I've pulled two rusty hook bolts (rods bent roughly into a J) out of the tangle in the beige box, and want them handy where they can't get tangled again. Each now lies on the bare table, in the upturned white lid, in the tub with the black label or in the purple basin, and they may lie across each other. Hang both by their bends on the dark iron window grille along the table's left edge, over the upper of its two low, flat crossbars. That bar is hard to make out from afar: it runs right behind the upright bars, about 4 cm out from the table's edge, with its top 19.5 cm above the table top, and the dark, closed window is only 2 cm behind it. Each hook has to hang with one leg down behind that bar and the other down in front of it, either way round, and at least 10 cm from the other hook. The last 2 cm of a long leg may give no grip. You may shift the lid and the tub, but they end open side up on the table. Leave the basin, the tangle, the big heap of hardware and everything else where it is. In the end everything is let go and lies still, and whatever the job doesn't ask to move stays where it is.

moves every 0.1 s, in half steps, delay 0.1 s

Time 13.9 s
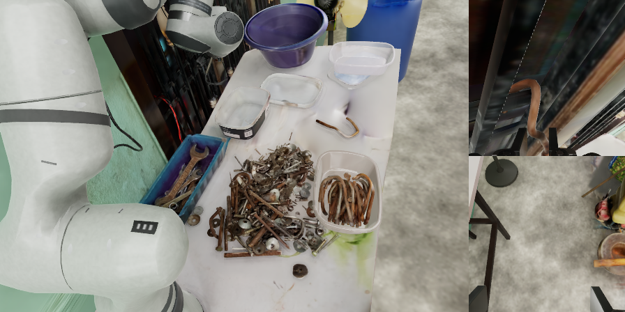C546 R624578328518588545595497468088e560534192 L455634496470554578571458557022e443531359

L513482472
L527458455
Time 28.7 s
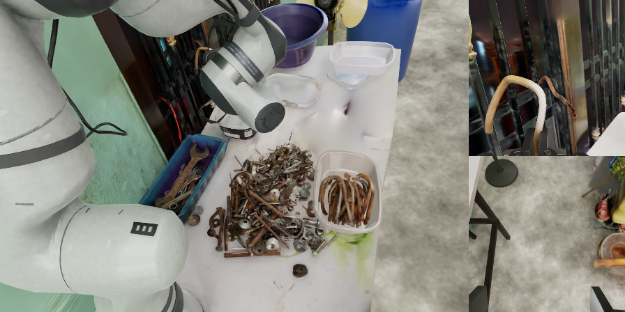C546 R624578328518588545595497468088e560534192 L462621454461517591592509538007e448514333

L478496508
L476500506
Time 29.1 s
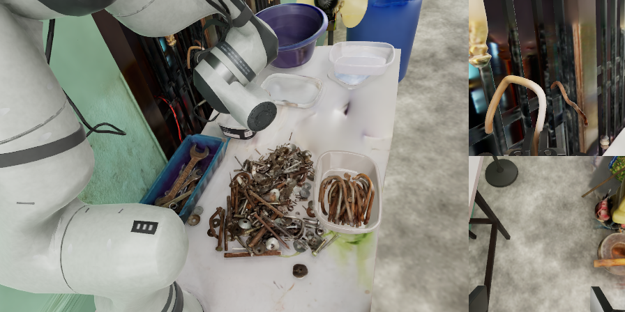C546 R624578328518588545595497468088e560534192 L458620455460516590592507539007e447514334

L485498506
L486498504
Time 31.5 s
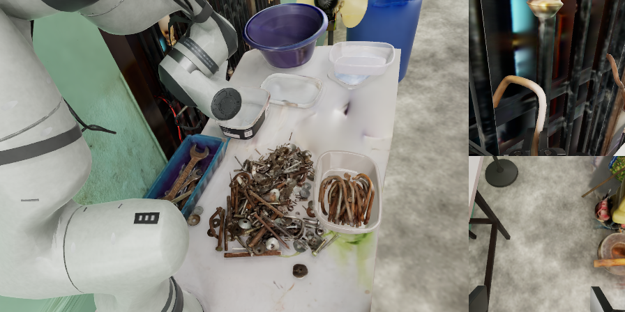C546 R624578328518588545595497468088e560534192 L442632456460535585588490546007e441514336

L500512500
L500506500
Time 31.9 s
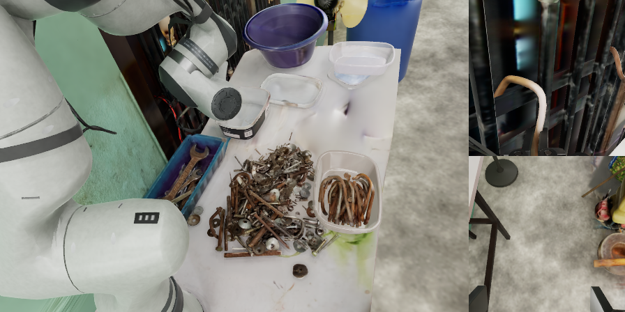C546 R624578328518588545595497468088e560534192 L442634456460536584588490546007e440515337

hold
hold
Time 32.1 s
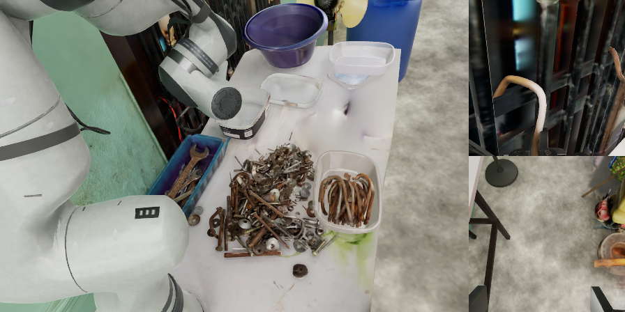C546 R624578328518588545595497468088e560534192 L442634456460536584588490547007e440515337

hold
hold
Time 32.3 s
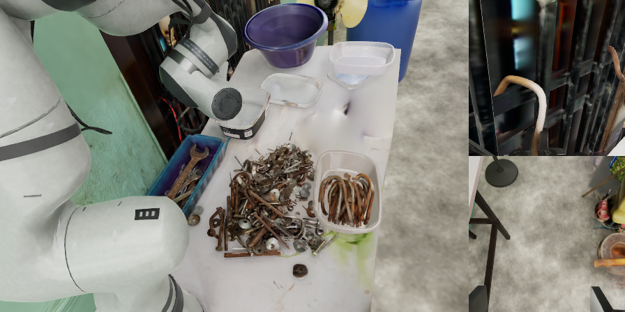C546 R624578328518588545595497468088e560534192 L443634456460536584588490546007e440515337

L496500499
hold
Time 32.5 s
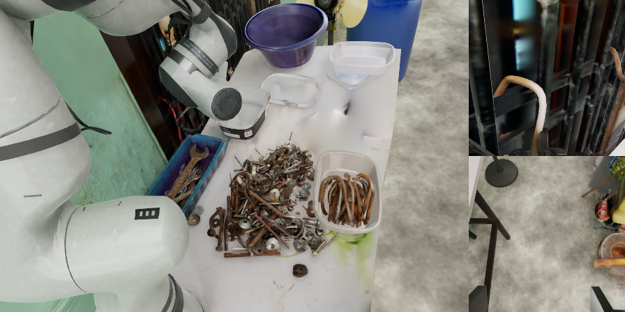C546 R624578328518588545595497468088e560534192 L442634456460536584588490546007e440515337

hold
hold
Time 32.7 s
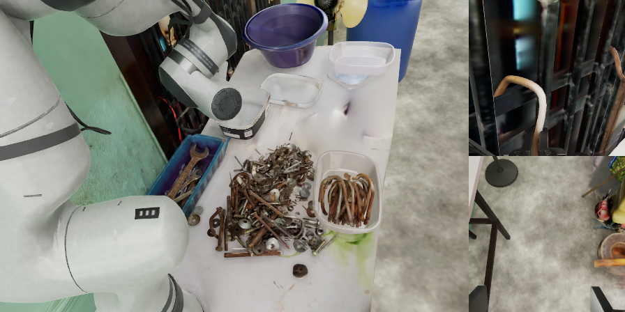C546 R624578328518588545595497468088e560534192 L442634456460536584588490546007e440515337

hold
hold
L500500500498500499515
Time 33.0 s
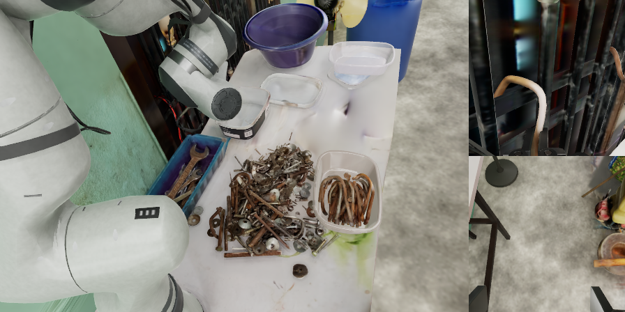C546 R624578328518588545595497468088e560534192 L442634456460536584588490546007e440515337

L500502500498500499515
L500502500498500499515
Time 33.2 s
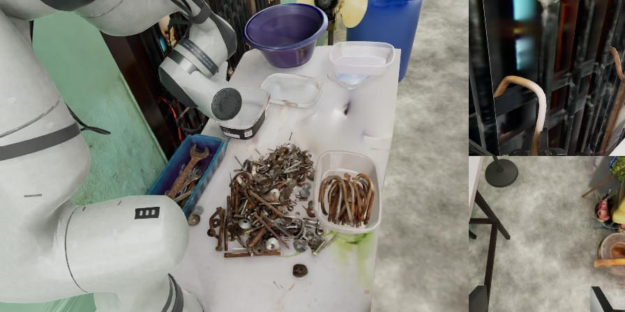C546 R624578328518588545595497468088e560534192 L442634456460536584588490546016e440515337

L500502500500498500506
L510494485
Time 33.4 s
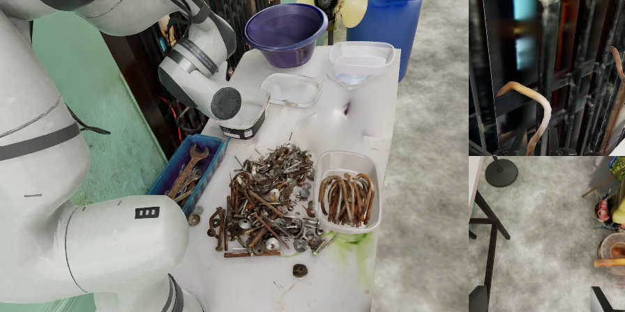C546 R624578328518588545595497468088e560534192 L442634456460536584588490547022e440515337

L517488470
L532464453
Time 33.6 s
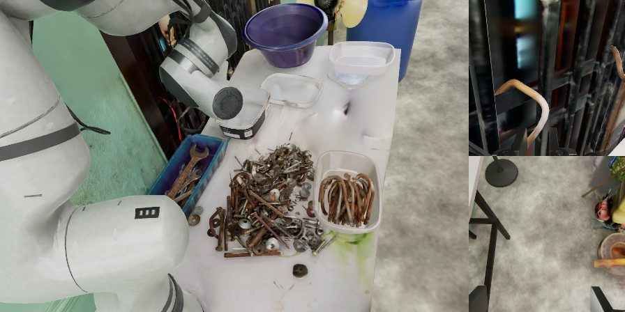C546 R624578328518588545595497468088e560534192 L444633454459537584588490547022e441514335

L538444449
L545434449
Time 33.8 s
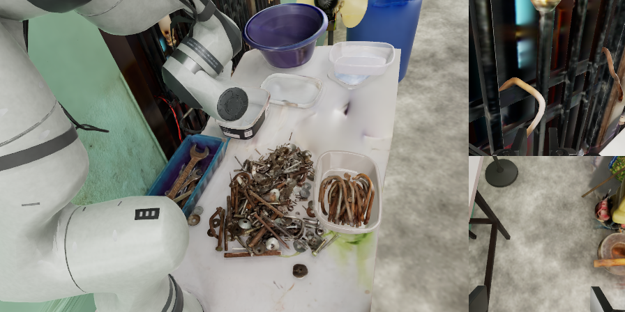C546 R624578328518588545595497468088e560534192 L448628449459536584588490547022e442511328

L544438451
L523468470
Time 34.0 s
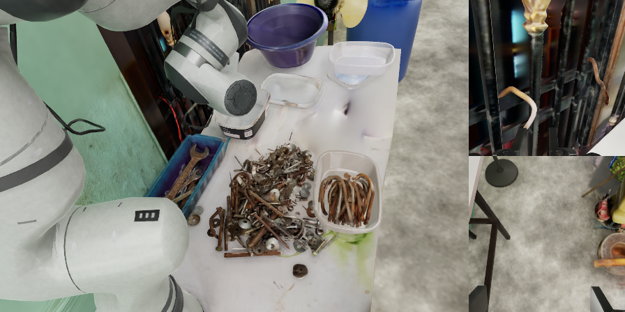C546 R624578328518588545595497468088e560534192 L453621444459536584588490547022e444509320

L506492490
L496510502
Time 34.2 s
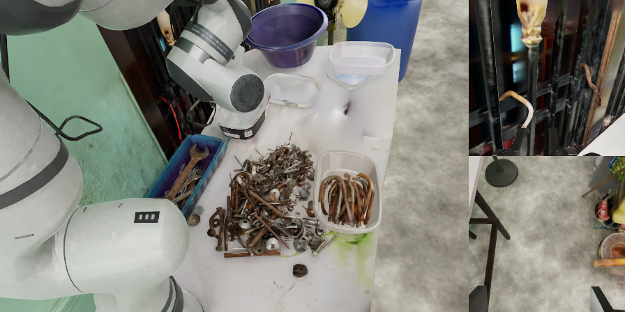C546 R624578328518588545595497468088e560534192 L454619442459536584588490547022e445508317

L499506504
hold
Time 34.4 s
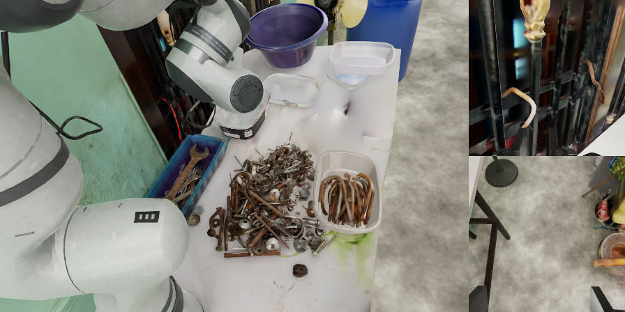C546 R624578328518588545595497468088e560534192 L453620443459536584588490547022e445508317

hold
hold
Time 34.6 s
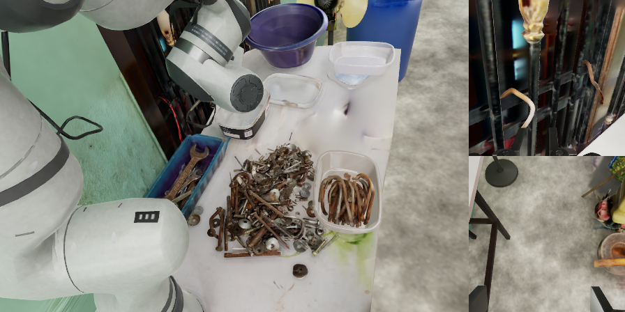C546 R624578328518588545595497468088e560534192 L453620443459536584588490547022e445508317

hold
hold
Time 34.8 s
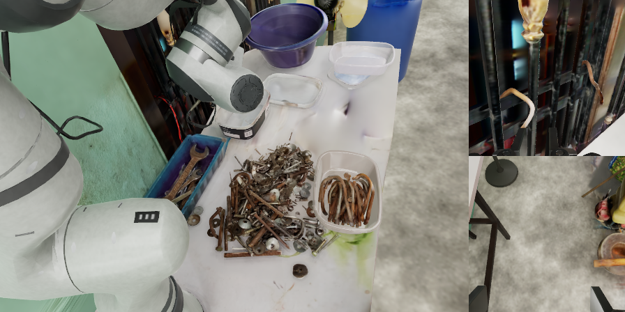C546 R624578328518588545595497468088e560534192 L454620443459536584588490547022e445508317

hold
hold
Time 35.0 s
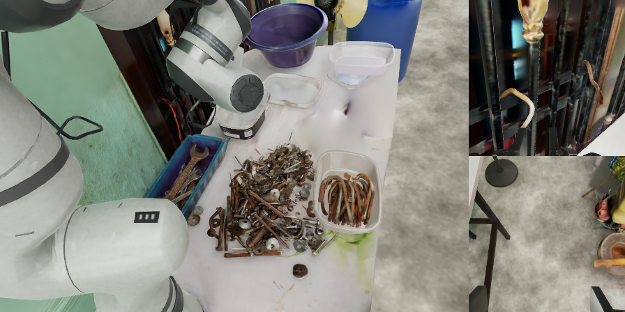C546 R624578328518588545595497468088e560534192 L453620443459536584588490547022e445508317

hold
hold
